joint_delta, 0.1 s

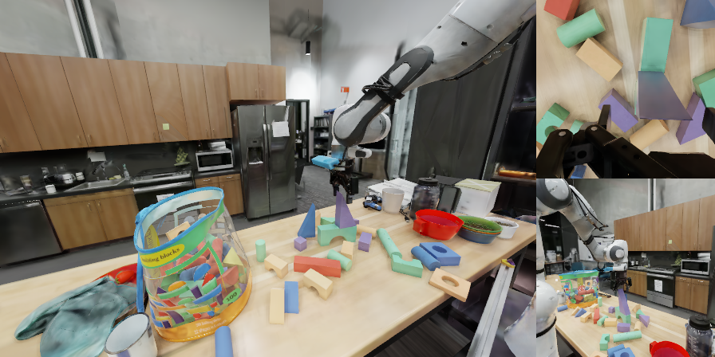R joints -14 -3 10 -136 2 132 109, 487 -28 192, -2 2 -100, 90 -43 -3, 87. Camera 113 560 475, 80 -54 -27, -57 -82 -7

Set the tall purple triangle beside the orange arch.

R500500502487486528511458
